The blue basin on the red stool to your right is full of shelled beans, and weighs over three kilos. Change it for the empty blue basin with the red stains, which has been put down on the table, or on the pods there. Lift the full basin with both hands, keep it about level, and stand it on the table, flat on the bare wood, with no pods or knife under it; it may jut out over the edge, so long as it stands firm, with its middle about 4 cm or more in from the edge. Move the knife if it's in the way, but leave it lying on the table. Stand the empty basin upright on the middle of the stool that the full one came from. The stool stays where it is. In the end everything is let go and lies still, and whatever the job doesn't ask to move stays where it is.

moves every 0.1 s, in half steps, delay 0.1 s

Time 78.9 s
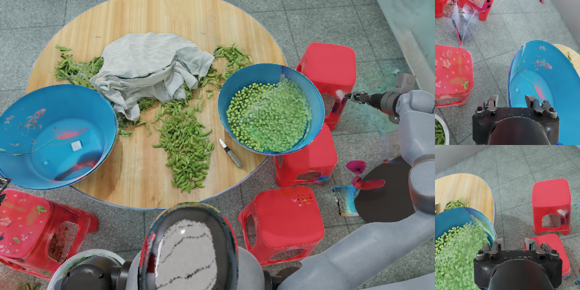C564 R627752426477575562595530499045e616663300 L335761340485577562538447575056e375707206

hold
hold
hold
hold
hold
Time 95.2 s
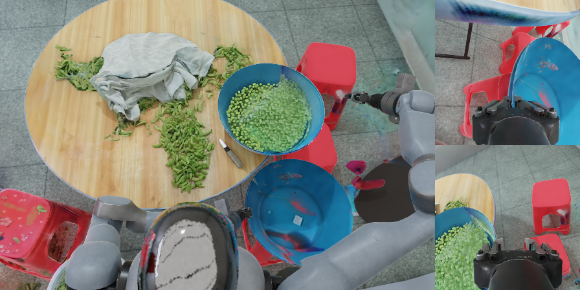C564 R627752426477575562595530499045e616663300 L542840344544577545584446510007e421755311

L501518498e501516478
L506516499e503516477
L504520495
L502516497
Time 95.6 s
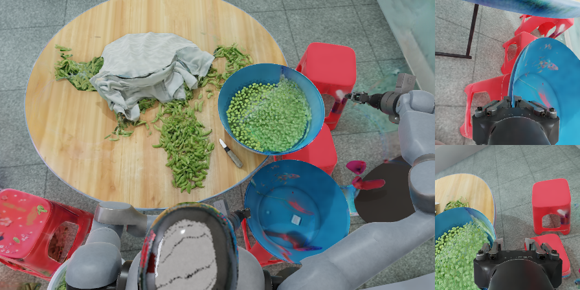C564 R627752426477575562595530499045e616663300 L541845344544578545584446511007e422757308

L504510498
L505508496
L505508496
L505508496500498497494
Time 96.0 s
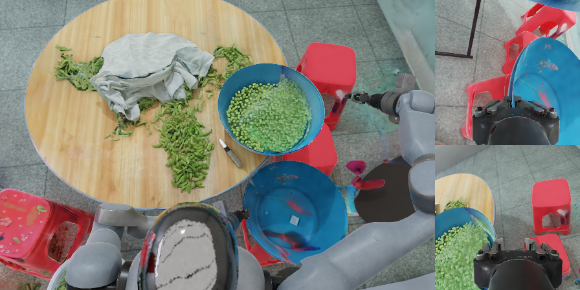C564 R627752426477575562595530499045e616663300 L540847345544578546584446511007e422758307

L504510495
L504506495
L504502495
L502500497
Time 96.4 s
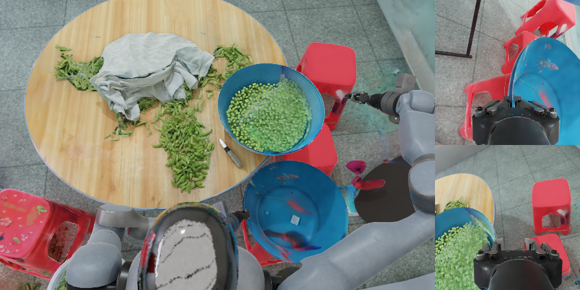C564 R627752426477575562595530499045e616663300 L541849345544577546583445512007e423759306

L501500496
L501500496
L501500496
L501500496
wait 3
L501498498499500502535
L501500498500500500535
L500500500500500500529
L493504502500500503511
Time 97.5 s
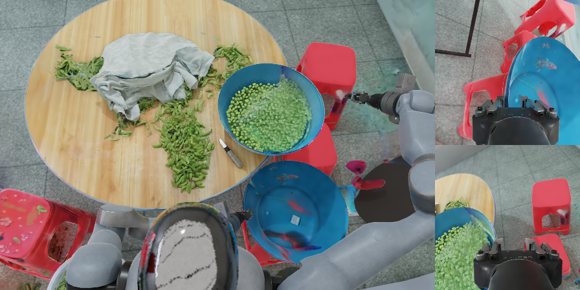C564 R627752426477575562595530499045e616663300 L542848344545577546582445512035e423759306

L494504501
L496502502
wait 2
L487484490500500500505
L479464479500500500505
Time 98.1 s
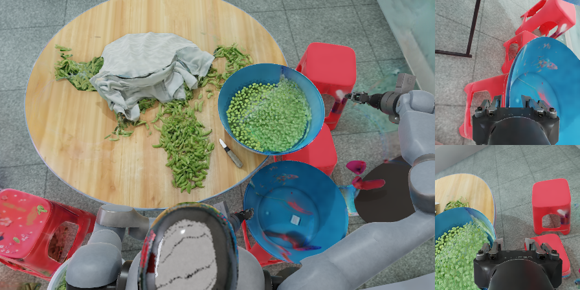C564 R627752426477575562595530499045e616663300 L541848344544577546583446512041e422758306

L472440464
L471424455
L473430457e449496478
L479436461e457502470
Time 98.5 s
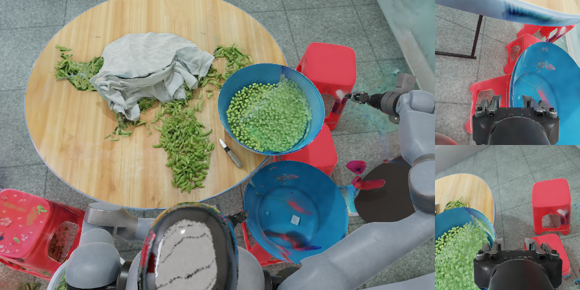C564 R627752426477575562595530499045e616663300 L534838338543577547584447512045e414756306

L491466473
L502486487
L502496497
L502498497
